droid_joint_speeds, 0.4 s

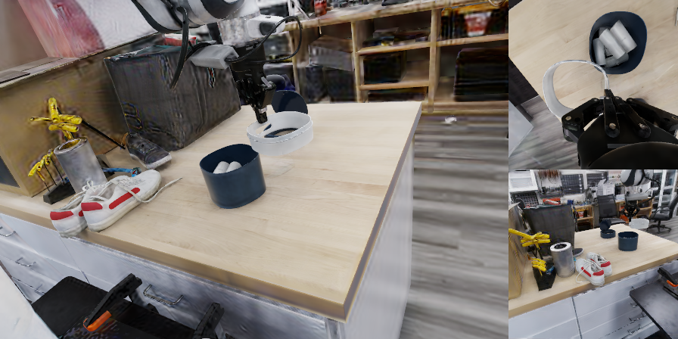R joints 1 18 -3 -116 0 134 24, 601 -18 166, 1 -1 -100, 45 89 -1, 2. Camera -24 -415 431, 72 52 -47, 48 -85 -21

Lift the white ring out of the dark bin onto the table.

[-0.13, 0.14, -0.04, 0.20, 0.03, -0.05, -0.19, 1.00]
